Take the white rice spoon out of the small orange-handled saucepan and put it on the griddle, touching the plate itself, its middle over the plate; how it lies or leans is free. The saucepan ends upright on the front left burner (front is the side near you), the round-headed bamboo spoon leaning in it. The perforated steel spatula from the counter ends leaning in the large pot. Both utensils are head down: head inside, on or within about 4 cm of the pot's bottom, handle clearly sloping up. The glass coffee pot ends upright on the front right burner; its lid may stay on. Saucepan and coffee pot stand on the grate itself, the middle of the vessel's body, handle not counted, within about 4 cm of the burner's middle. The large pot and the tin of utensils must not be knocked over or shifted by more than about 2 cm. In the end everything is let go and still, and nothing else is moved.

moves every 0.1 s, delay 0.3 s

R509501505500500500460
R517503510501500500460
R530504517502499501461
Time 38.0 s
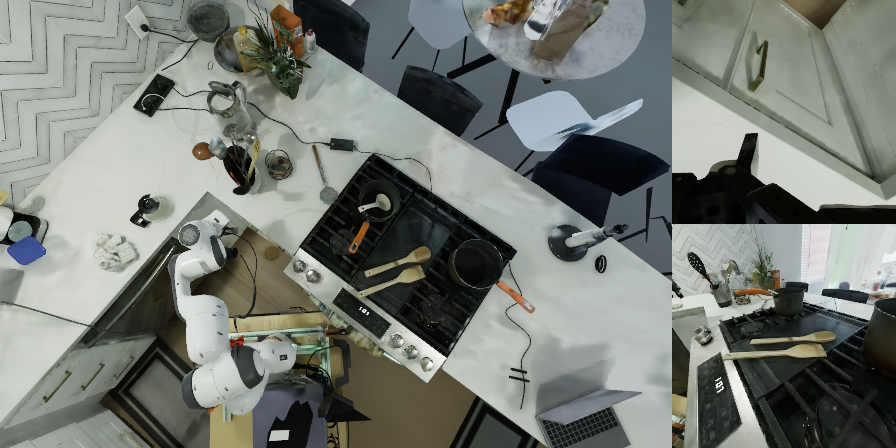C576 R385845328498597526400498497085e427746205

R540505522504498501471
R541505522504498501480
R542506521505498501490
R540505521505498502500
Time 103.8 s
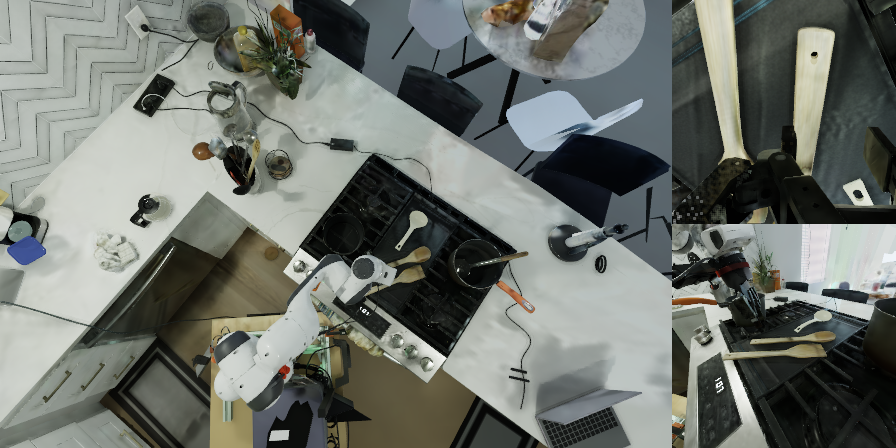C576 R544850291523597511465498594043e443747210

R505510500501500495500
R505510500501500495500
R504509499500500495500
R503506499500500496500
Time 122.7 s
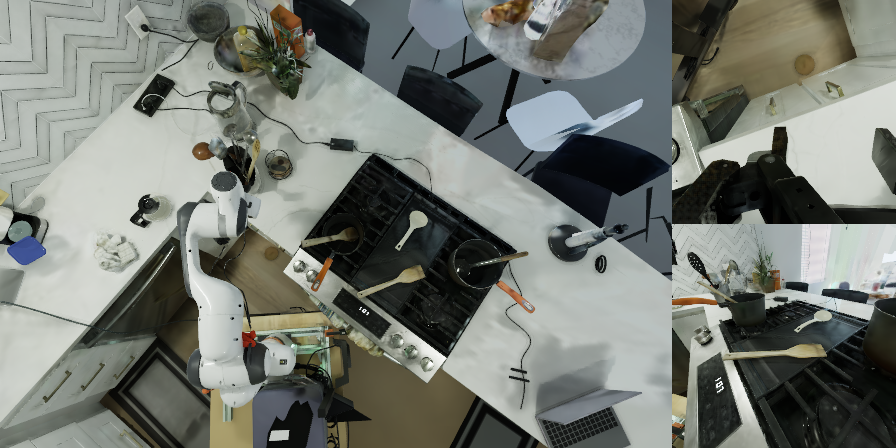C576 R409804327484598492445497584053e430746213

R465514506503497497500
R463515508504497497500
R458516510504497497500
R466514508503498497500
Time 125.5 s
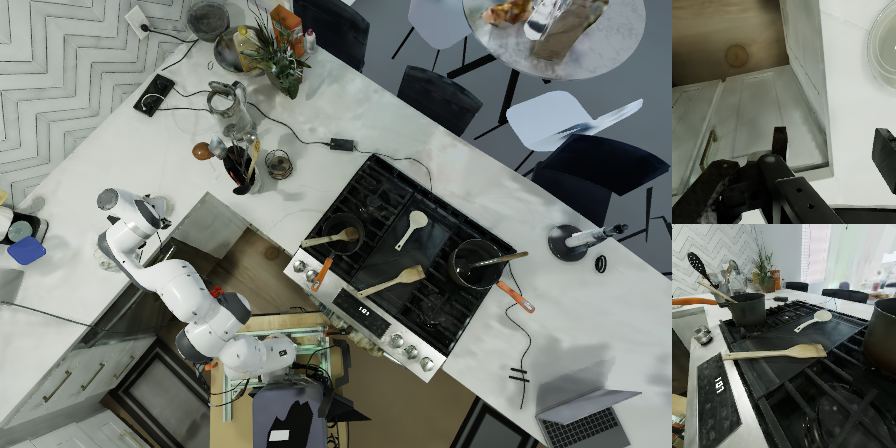C576 R331823336497599511430490571053e414756239

R458515511502496500500
R456515512502496500500
R452516513502496500500
R460514510501497500500
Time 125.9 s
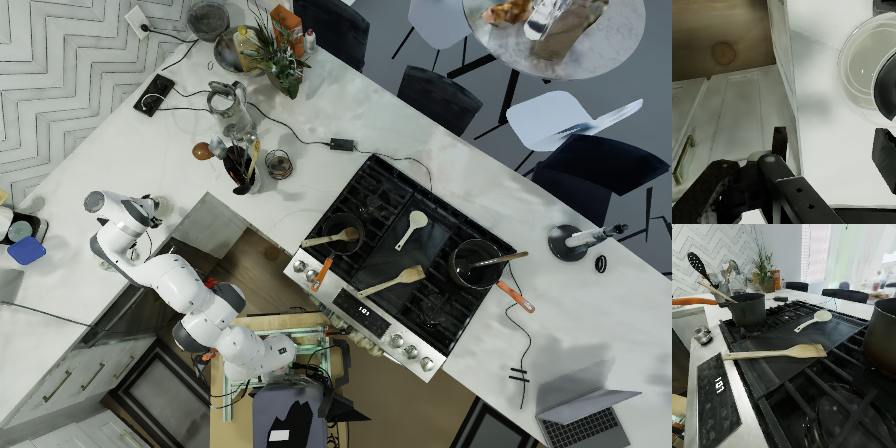C576 R320827338497599514427489568053e408761245

R460516510501497499500
R463516511501497499500
R464515511501497499500
R467514510501497499500
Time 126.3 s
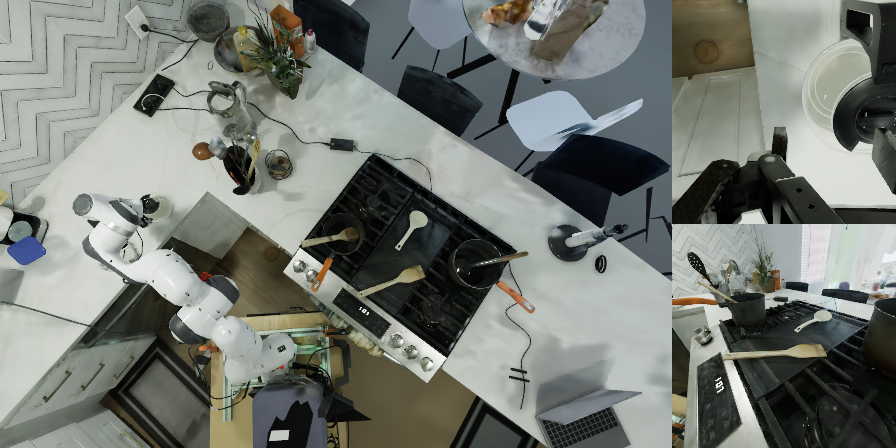C576 R308831340497599517425487565053e402767250

R475512508
R481511508
R486511507
R489511507500499499500
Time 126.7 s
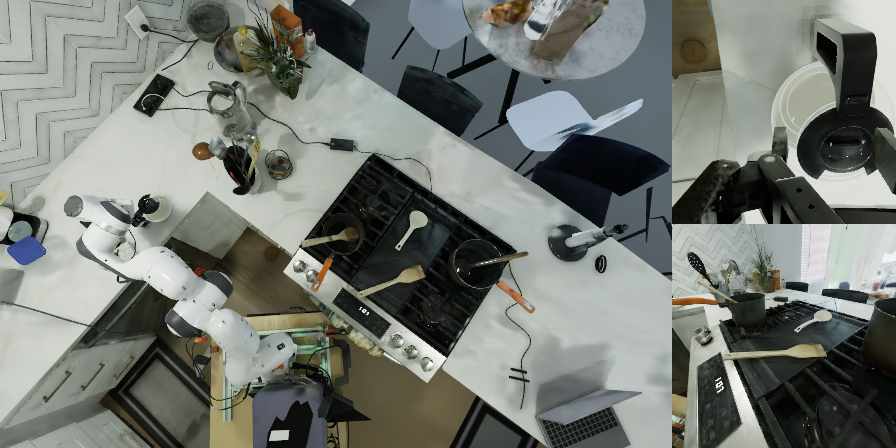C576 R298835342497598519423486562053e396773254

R490510506
R491510505
R491509504
R492509504500499498500
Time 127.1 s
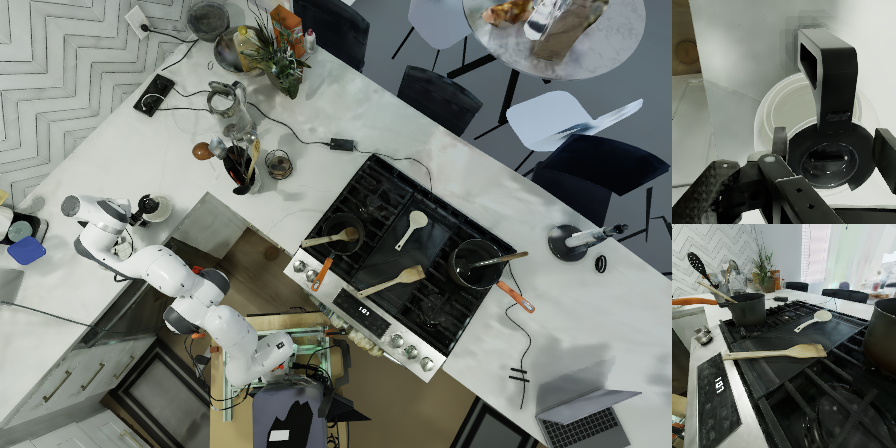C576 R295837343497598519423485562053e392778256

R493509503
R495507503
R496506502
R498504502
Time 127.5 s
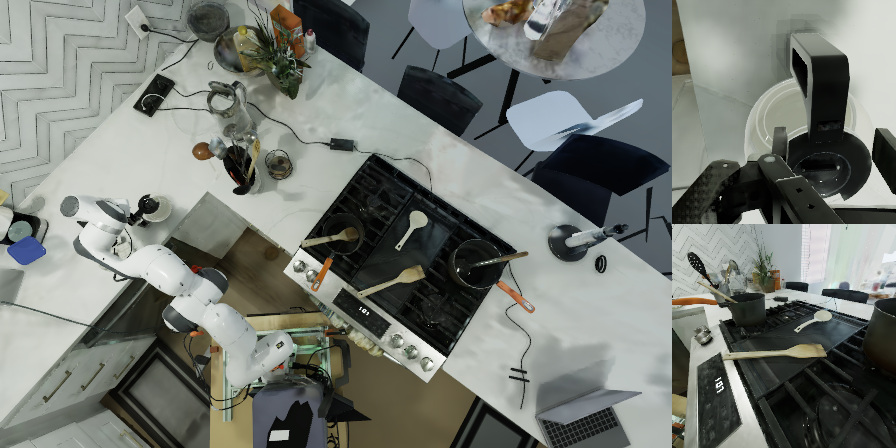C576 R293839344497598520423485562053e390780257

R500503502
R500502501
R500502501
R500502501
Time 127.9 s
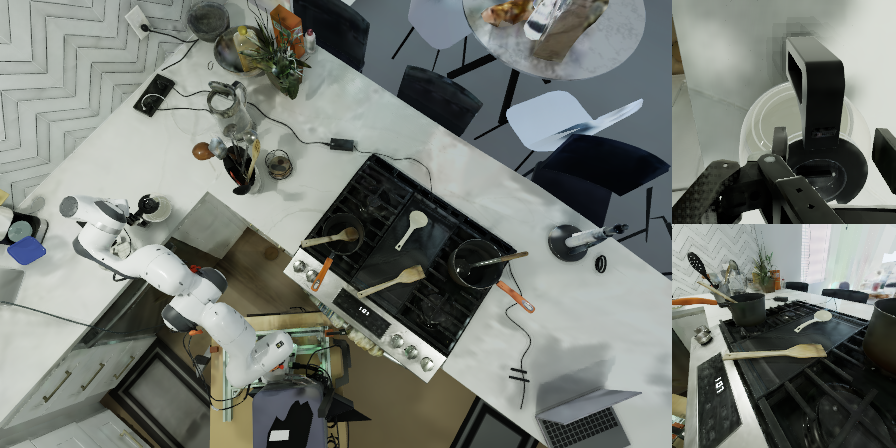C576 R292840344497598520423486562053e389782257

R499502501
hold
hold
hold
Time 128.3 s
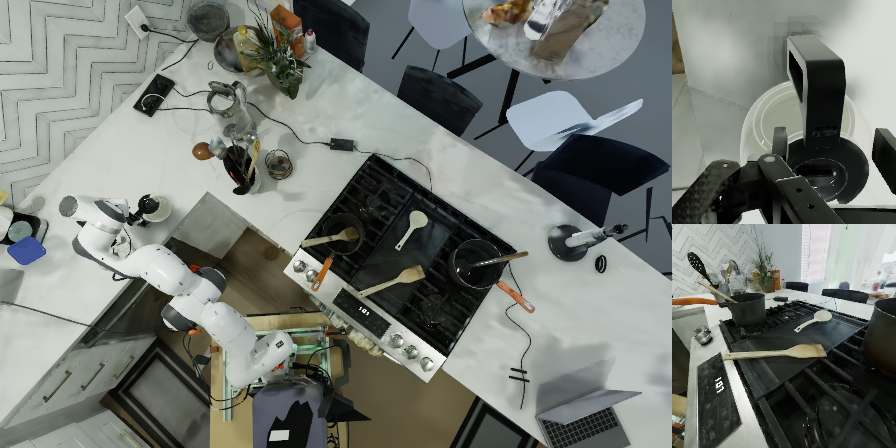C576 R292840344498598520423486562053e388782257

hold
hold
hold
hold
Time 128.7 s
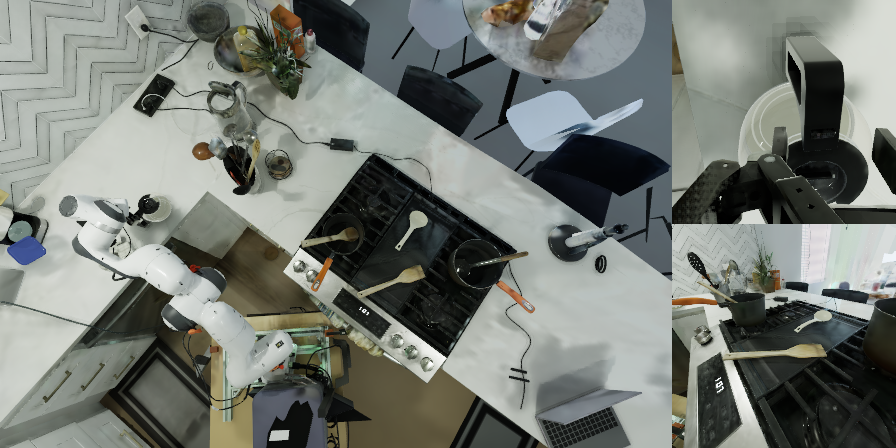C576 R292841344498598519423486562053e388783257

hold
R501503500
R501506500500499500500
R501509501
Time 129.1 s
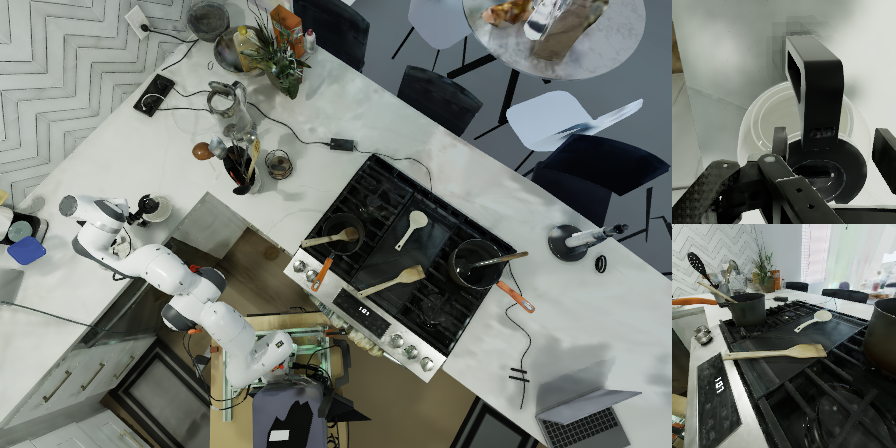C576 R292841345498598519422487561053e387783257

R500511501
R500512501
R499512502
R499512502501499501500
R498512503
R498513503
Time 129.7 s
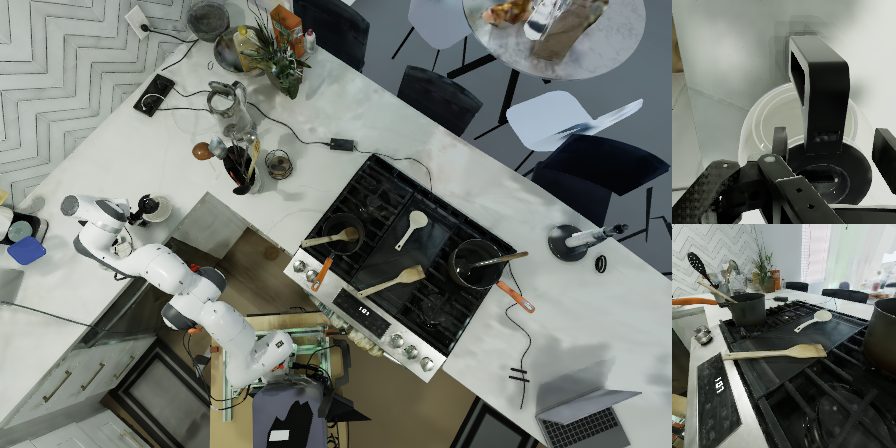C576 R292843345499598519422488561053e387784258

R498513504501498502500
R498513504
R499513504
R499510503
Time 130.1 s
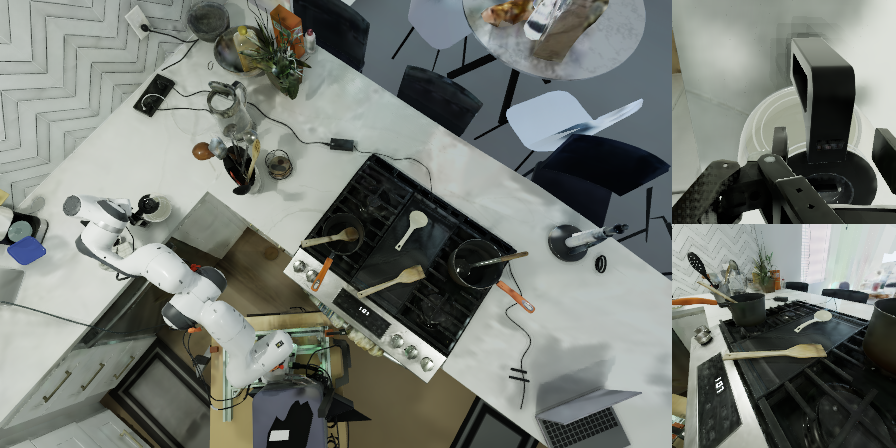C576 R292845345499598518421488561053e387785258

R499510503
R499510503
R499512503
R499511503
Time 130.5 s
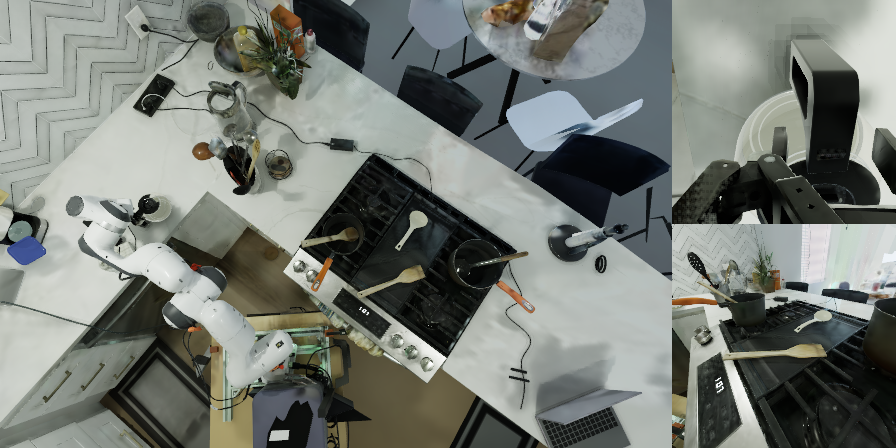C576 R292848346499598518421488560053e387785259

R500508502
R500506502
R500503502
R500503502
